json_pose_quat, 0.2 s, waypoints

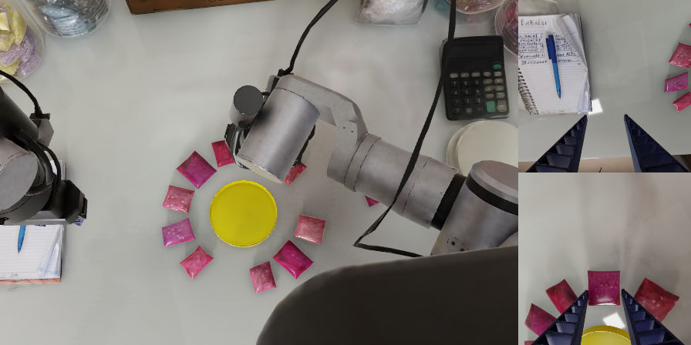R 432 4 17, 29 6 -96, -36 -92 -17, 44. L 330 312 122, 0 0 -100, -11 -99 0, 51. Camera 132 44 919, 28 -4 -96, -13 -99 0
{"right": {"position": [0.432, 0.004, 0.017], "rotation": [0.059, -0.970, 0.194, -0.137], "gripper": 0.044}, "left": {"position": [0.330, 0.312, 0.122], "rotation": [0.000, 0.999, -0.054, 0.001], "gripper": 0.051}}

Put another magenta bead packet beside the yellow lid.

{"right": {"position": [0.434, 0.005, 0.019], "rotation": [0.060, -0.970, 0.191, -0.140], "gripper": 0.045}, "left": {"rotation": [0.000, 0.999, -0.054, 0.002]}}
